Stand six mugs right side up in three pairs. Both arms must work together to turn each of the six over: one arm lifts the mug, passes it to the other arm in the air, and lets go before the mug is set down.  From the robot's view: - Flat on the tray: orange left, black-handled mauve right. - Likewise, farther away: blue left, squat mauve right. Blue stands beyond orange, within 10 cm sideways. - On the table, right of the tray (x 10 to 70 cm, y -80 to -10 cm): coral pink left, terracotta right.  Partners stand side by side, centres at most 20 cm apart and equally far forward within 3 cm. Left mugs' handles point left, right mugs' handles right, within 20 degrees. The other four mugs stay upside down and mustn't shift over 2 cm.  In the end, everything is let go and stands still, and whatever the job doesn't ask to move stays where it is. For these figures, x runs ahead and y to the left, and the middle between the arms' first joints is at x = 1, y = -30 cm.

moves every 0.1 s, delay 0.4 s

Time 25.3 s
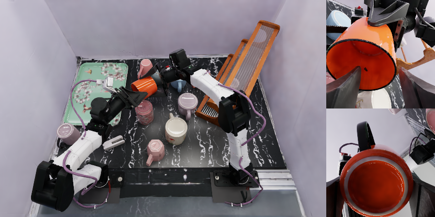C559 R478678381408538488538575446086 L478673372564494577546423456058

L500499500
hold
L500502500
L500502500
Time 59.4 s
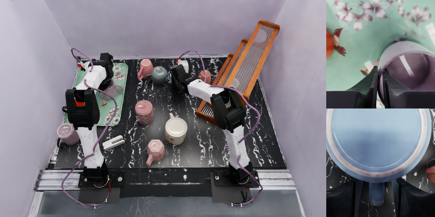C559 R522728420497570572600499505046 L412719408441577524548509587007

L500503499
hold
hold
hold
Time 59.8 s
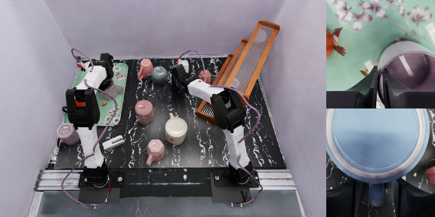C559 R522728420498570572600499505046 L412720408441577524548510587007

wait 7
R500500500500500500460 L500502499499501501527
R500500500500500500460 L500501499499501501527
R500500500500500500468 L500501499499501500524
R500500500500500500485 L500502497
R500500500500500500485 L500502497
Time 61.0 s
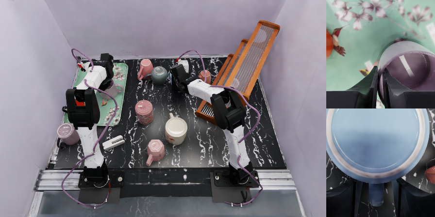C559 R522728420498570572600499505033 L412720408441577524548510587009

R500500499500500500485 L500502497
L500502497
R500487500 L504487497
R500474500 L507473497
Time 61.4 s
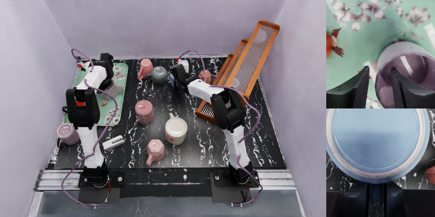C559 R522728420498570572600499505016 L412720409441577525548509587033

R501454495501500503490 L516456496500502494525
R501436492504501507490 L525442498503503488525
R498425489507501514490 L531448494504505483517
R496427493509501514490 L527462492503504485500
R492418495513502519490 L529468489503505483500
R490423497514502520490 L527467491504504484500
